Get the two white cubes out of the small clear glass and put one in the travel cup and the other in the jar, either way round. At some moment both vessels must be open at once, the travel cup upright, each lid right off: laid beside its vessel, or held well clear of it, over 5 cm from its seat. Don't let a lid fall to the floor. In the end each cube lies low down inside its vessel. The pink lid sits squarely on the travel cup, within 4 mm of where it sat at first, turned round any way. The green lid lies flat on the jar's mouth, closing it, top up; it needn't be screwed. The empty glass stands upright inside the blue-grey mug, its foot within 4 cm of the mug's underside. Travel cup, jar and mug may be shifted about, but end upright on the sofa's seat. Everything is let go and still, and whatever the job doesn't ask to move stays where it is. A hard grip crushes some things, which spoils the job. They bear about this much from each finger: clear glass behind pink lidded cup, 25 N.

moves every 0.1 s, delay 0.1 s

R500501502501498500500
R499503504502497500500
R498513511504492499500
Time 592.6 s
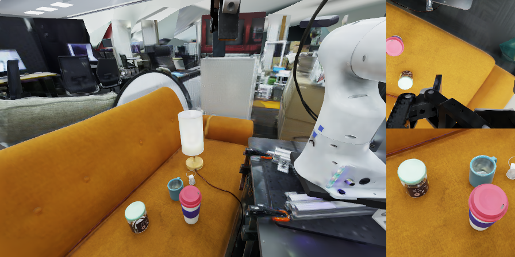C528 R512502311497597474496474403089e635430334

R497522519507487499500
R496537529510481498500
R493548537512477498500
R491558543513474498500
R489563545514472497500
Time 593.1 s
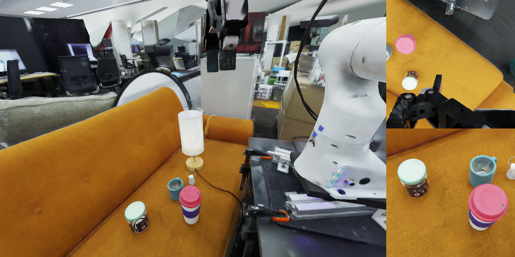C528 R513512319503599485514484402089e630428334

R489566546514471497500
R489567547514470497500
R489567547514470497500
R490566548514470497500
R489566548513471497500
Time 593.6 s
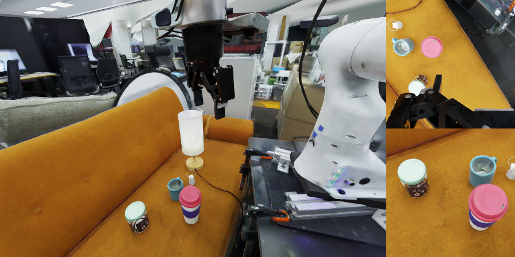C528 R510537335509599506547501412089e614423334

R489566548513471497500
R489567548513471497500
R489567548513471497500
R489568546513471497500
R488568544512471496500
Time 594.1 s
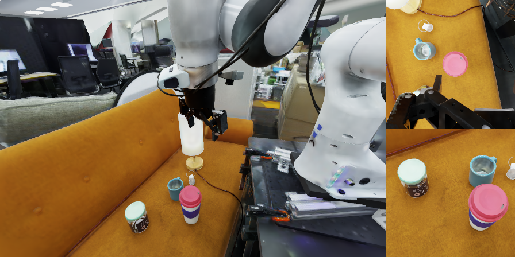C528 R507561353507596528576513436089e593421335

R488570542512472496500
R486571541512473497500
R483572542511474497500
R481573544511474497500
R480576545511474497500
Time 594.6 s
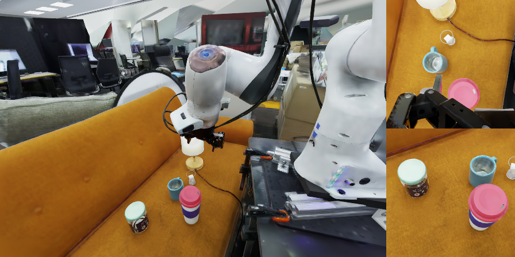C528 R506581368499589545593518468089e568425341

R480577544511474497500
R480577542512474497500
R480577543513474498500
R479576543513474498500
R480575543513473498500
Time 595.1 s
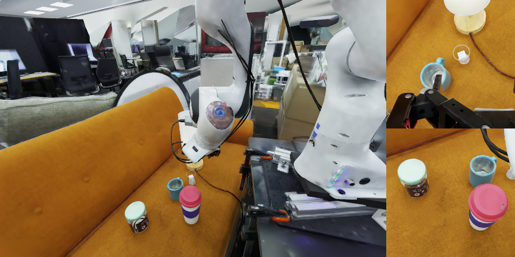C528 R502608386483580558598515509089e539446349

R481575544512474498500
R482575545512474498500
R484573544512475498500
R485571543511476498500
R486562536510479498500
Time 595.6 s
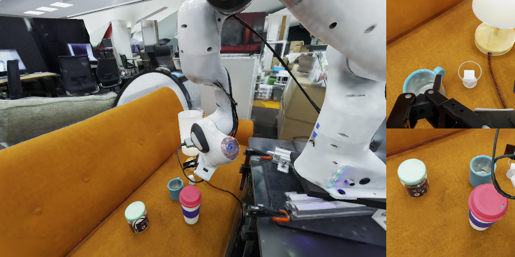C528 R498633401464570562589506545089e523471354

R487554530508482499500
R488540522506487499500
R489528516504490500500
R491516510502494500500e496521496
R493507507501496500500e497511496
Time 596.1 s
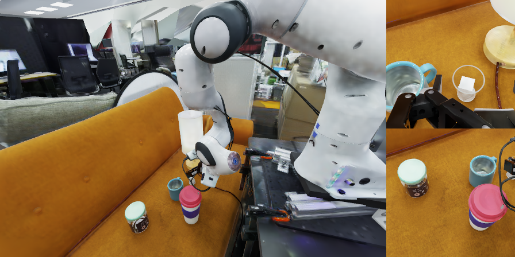C528 R496649410454565560579499561089e518490357

R494502504
R494500502
R495499501
R497500501
R498500501
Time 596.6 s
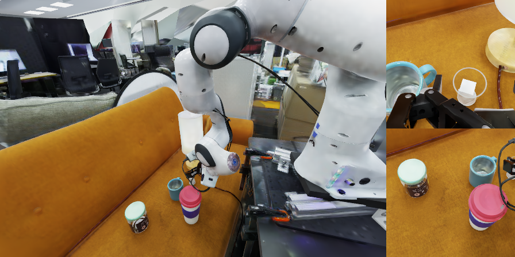C528 R494650411453564560578498563089e518493357

hold
hold
hold
hold
hold
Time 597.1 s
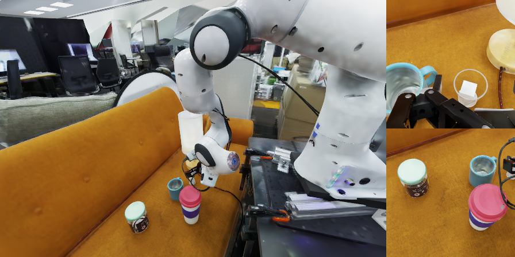C528 R494650412452564560577499563089e518493356

hold
hold
R498504502501500500481
R497507503501499500481
R494513505502498499483
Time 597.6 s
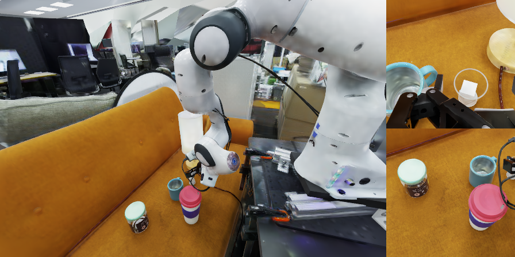C528 R494651412452565559577499563081e517493356

R493517506503498499494e497521493
R493518506503498499500e496524491
R495515504503498499500
R496513503
R497511503
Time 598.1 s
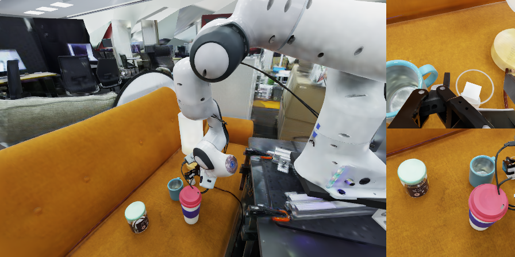C528 R492655413451564559575497566070e517499355

R497510505
R498508506e498512491
R499508506e498513490
R499508505
R499508503
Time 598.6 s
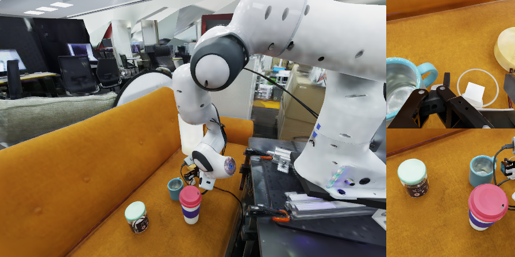C528 R490659414450564559575497566070e516503353

R500506502
R501504503
R502502503
R502500503
R502500503
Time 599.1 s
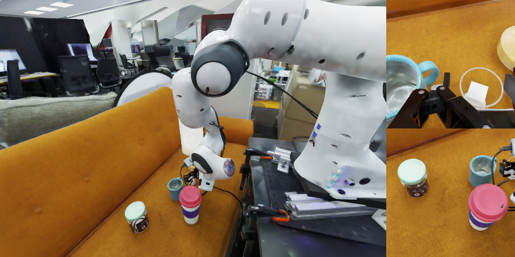C528 R490661414450564559574497567070e516505352

R502499503
R502500502
hold
hold
hold
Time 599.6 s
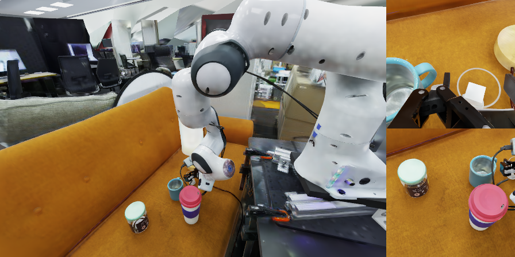C528 R490660415451563560576497565070e516505352

hold
hold
R499499500501499499488
R500499500501499499488
R500499500500499500490
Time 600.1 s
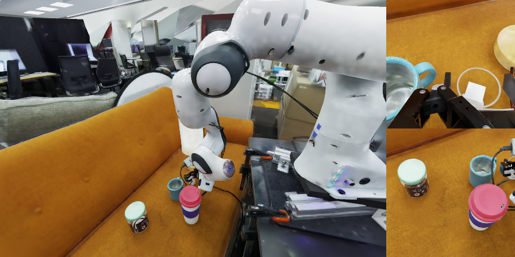C528 R490661415451563560576496565063e516505352

hold
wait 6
R500500499500500500495
R500500500500500500495
hold
hold
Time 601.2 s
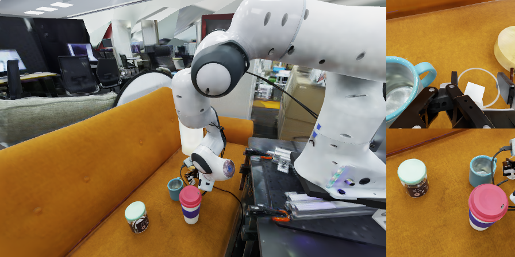C528 R490660415451563560575496566053e516505352

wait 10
R500500500500500500505
R500500500500500500505
hold
hold
hold
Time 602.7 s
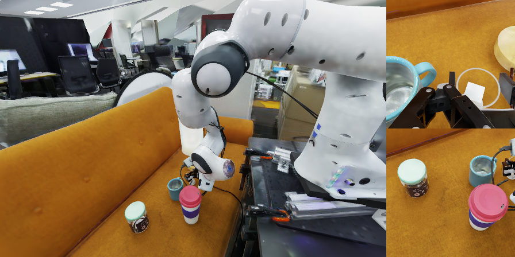C528 R490660415451563560575496566058e516505352

hold
hold
hold
hold
hold
R500500500500500500495
R500500500500500500495
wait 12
R500500500500500500505
R500500500500500500505
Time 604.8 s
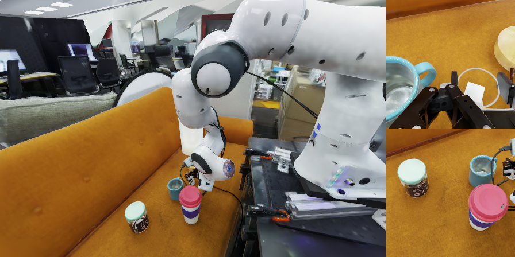C528 R490660415451563560575496566054e516505352

hold
hold
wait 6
R500500499500500500494
R500500499500500500494
R500500499500500500495
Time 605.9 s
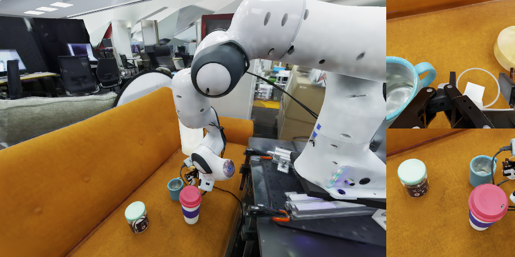C528 R490660415451563560575496566055e516505352

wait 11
R500495499
R500490500
R500477499497502503500
R499465499495505505500
R494445497490509511500e503445499
R491430494486513515500e508429502
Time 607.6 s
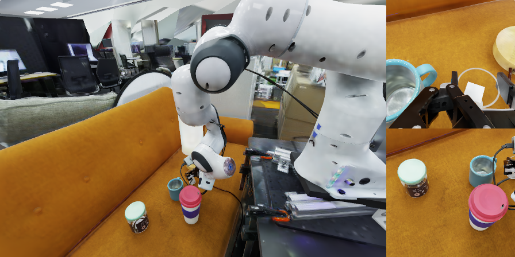C528 R490657414451564560577499564053e516501352

R485419486482517519500
R481414479480519522500
R473420466478521523500
R467427457477521523500
R461442449477520522500
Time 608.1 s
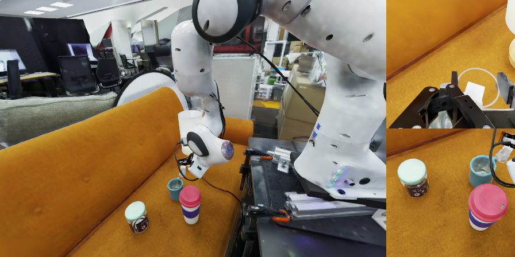C528 R481633407446563556584531546053e520478352

R458455445478520521500
R459473440478521520500
R461487436477521520500
R468505434477522521500
R471517435477522522500
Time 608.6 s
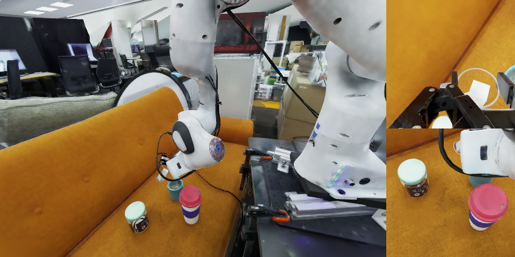C528 R464619384441562552578561515053e524466350

R478532437478523523500
R484546439478522522500
R491559441479522521500
R495566443480521520500
R498571445481521519500
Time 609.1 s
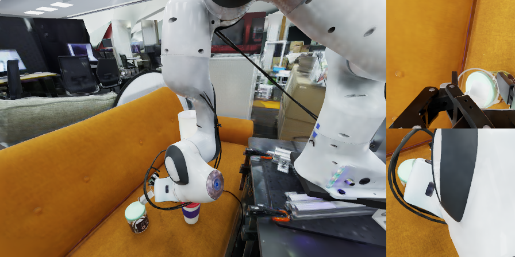C528 R456628358436559550557579479053e520475346

R499573445481520519500
R500572447482519519500
R500571449483519518500
R501564457485517516500
R501557465488515514500
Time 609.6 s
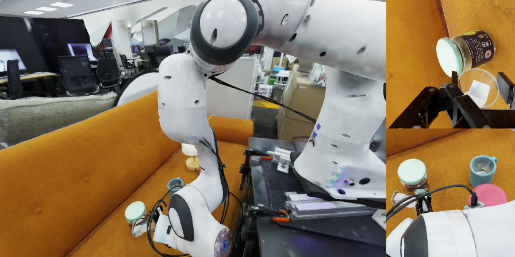C528 R456648336434556549531581450053e515498341

R501546478491513511500e504553472
R501537488493511509500e505541474
R500528496492511510500
R499523500491511512500
R500521503488513514500
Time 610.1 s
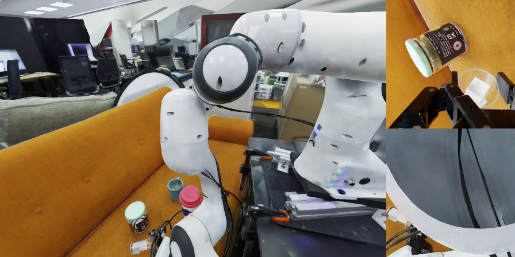C528 R456660327433554551515577438053e515513335

R501521504486514516500
R500520502486513516500e506524483
R499518500487511516500e506522482
R496514500488509515500
R494511500489507514500
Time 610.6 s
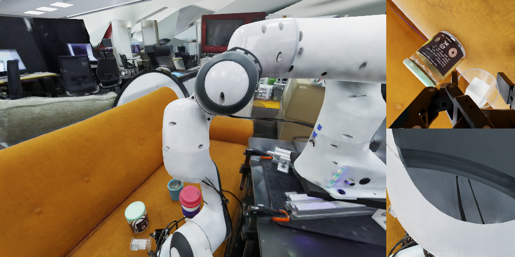C528 R454664327433551553490565425053e516519334

R492508501490505513500
R490507502490504513500e503509484
R490507503490503513500e503508483
R489507502489502513500
R489508499488502512500
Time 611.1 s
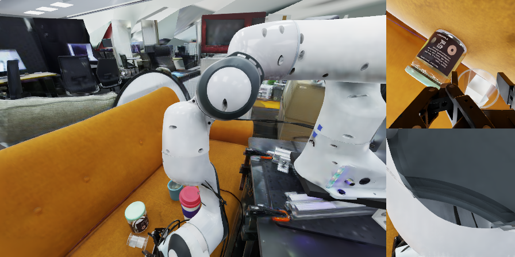C528 R450663328430548553474552418053e517521333

R488509499487502512500
R488510499486502513500e504511487
R488512500485503513500e504513488
R489514500484503514500
R489514498483502514500
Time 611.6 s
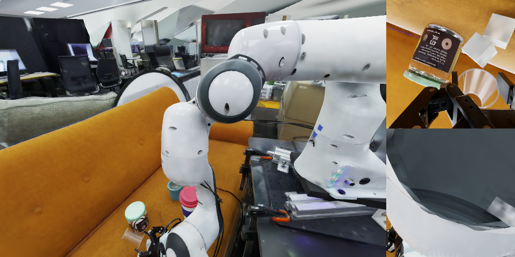C528 R445662328425544550462533414053e517521332

R492515498486501511500
R495515499490500508500
R499515500494500504500
R501514500496499502500
R502514500497499501500
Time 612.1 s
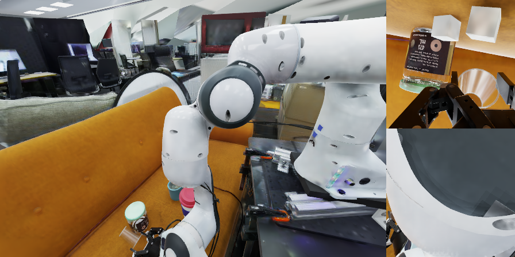C528 R441662328421541546456516412053e517524332

R503513499
R503513499
R503512499
R502508499
R500504498
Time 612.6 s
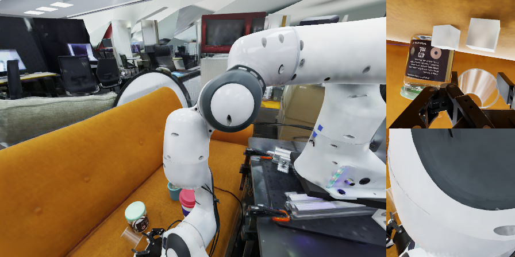C528 R442665329421542545456514411053e518525332

R499500497
R498499498
hold
hold
R501499502
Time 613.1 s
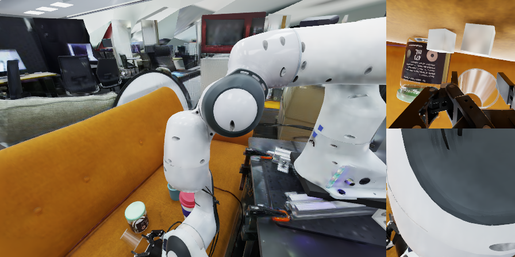C528 R441666327420541544457514411053e518526330

R502499502
R502499501
R502499501
R502499501
R502499501
R502499501
R502499501
R502499501
hold
R501498501
R500498501
R500498501
R500498501
R500494501
R500489501
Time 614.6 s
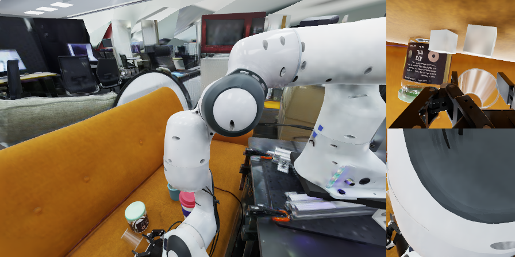C528 R442666328421541544457514411053e518526331

R500482500
R500476500
R501475501502498496500
R502475503503497493500
R504473510506494485500
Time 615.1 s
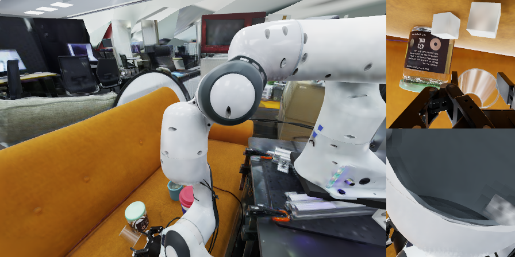C528 R441661328421542544457514411053e517521331

R505471515508492479500
R506464526510489472500
R507457533511487467500
R509452539512485463500
R511449542513483461500
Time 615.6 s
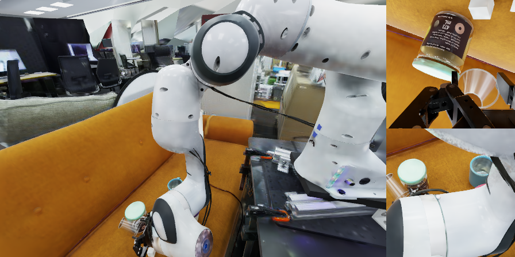C528 R442653334430558542470530409053e514504337

R512449543513482461500
R513451542513482461500
R513459538513482464500
R509472526510485473500
R509478524509485474500
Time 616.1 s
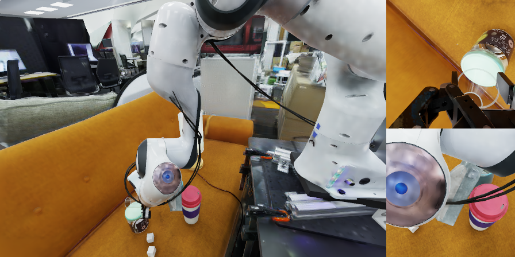C528 R447634354461582542509549413053e518480346

R508487517507488479500
R510488522508487476500
R507491519506488480500
R510488527508487476500
R508490523507489481500
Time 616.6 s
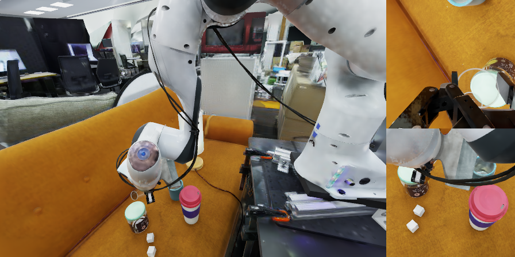C528 R451628362479587545533549419053e520474348

R514491530509487475500
R519491535510485469500
R525496542512484463500
R527500546512483460500
R527508547512482459500
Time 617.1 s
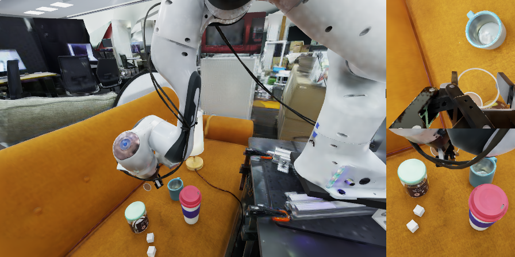C528 R459624376503584554560542431053e522473352

R527517545511482459500
R523525539510484461500e483551495
R519530534509486464500e482558491
R510530526508488469500
R504528520508489474500
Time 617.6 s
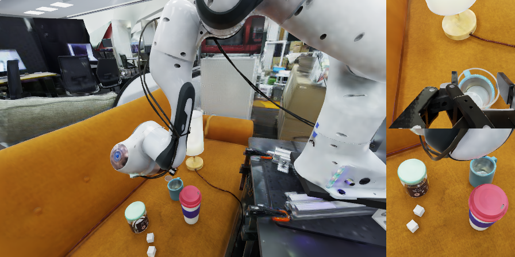C528 R472627392529569566584514448053e519480354

R497524511507491480500
R493520506506493485500
R491514503504495490500
R491510502503497494500
R492506502502498496500
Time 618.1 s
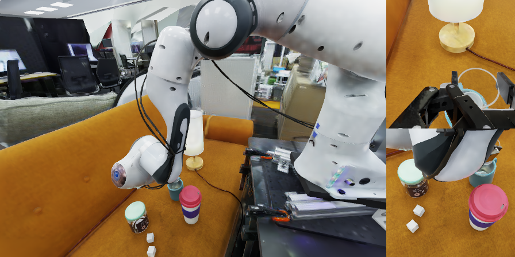C528 R475632396536559572590500456053e516492351

R493505502502498497500
R494504501502499497500
R494505501502499497500
R494505500502499498500
R495504500
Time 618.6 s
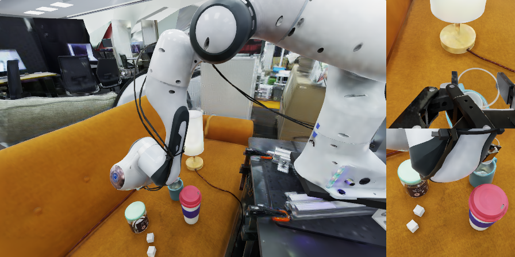C528 R474633396536558573590498457053e516494350

R497503500
R498500501
hold
R500498501
R501498500
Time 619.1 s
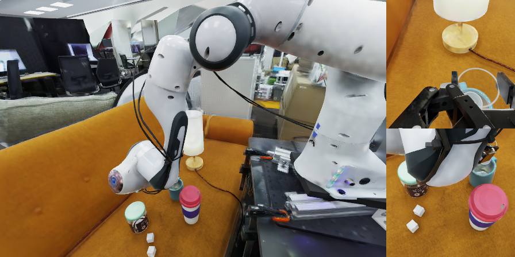C528 R472634396536556574590498457053e516497349

R502499500
R502499499
R502502499499500499500
R502506499498500498500
R501516499497500497500
R501526499497500497500
R500536500498500498500
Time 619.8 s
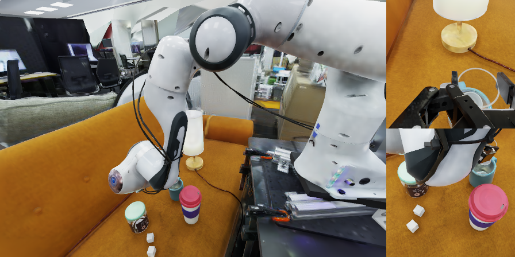C528 R473635396537557574591496458053e516498349

R500540500
R499534500
R498531500
R496526500
R495523500
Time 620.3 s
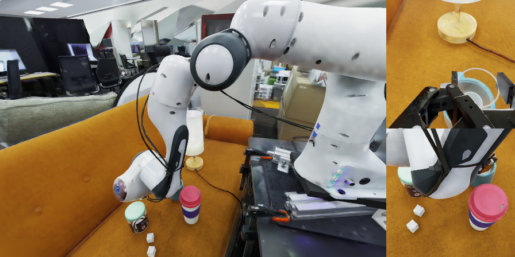C528 R474646396538557573590494457053e516508349

R495519500
R495517500
R496515500
R496514499
R497512499
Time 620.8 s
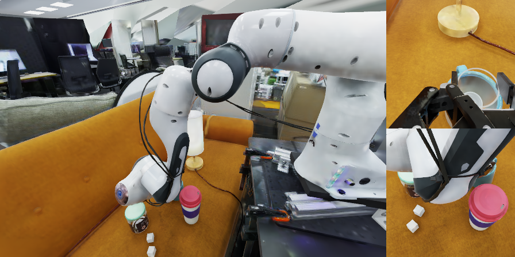C528 R474651396538557573590494457053e516513349

R497512499
R497512499
R497510500
R497508500
R497505500
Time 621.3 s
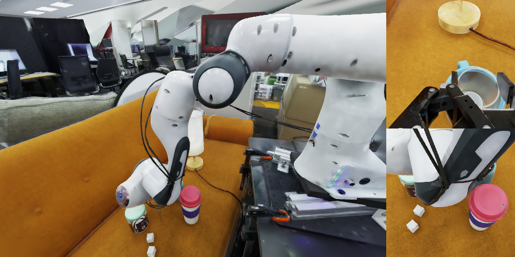C528 R474654396538557573590494457053e517517349

R498504500
R498503500
R498503499
R499503499
R499502500
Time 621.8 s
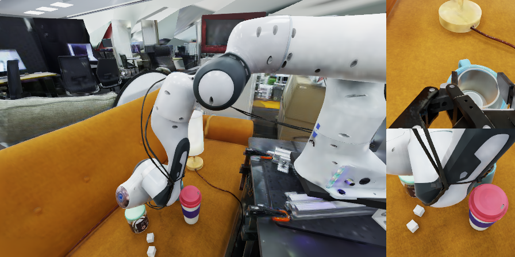C528 R473655396538557573590494458053e517518349

hold
hold
hold
hold
hold
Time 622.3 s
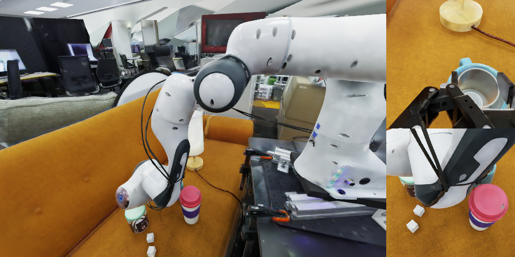C528 R473656396538557573590494458053e517519348

hold
R501499499500500500506
R501499499500500500506
R501499499500500500505
hold
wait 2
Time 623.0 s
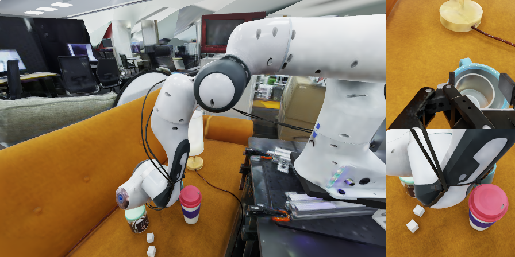C528 R473656396538557573590494458059e517518348

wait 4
R501495500
R501491500
R501484500499501501500
R501478500
R501473499498506504500
R502471498497510507500
R503465493494516511500
R504462488492520515500
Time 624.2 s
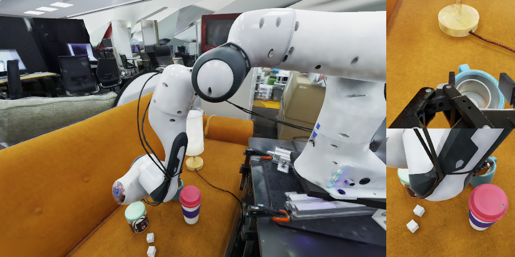C528 R472650396539558572589495455059e516513349

R504457478490525519500
R504453470488528523500
R504451461487530524530
R505450456487531525530e520419523
R509453453488532525528e524422520
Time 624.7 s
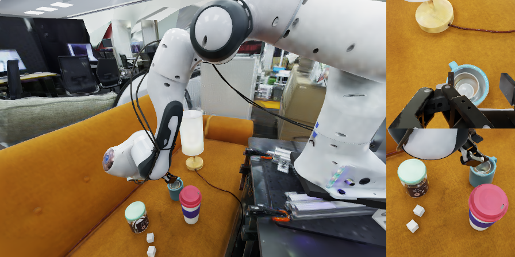C528 R471635388544575550569508428066e518492357

R513456453489532525518
R521463454489532525509
R528468456489532525500
R539477461489533525500
R547483463488533524500
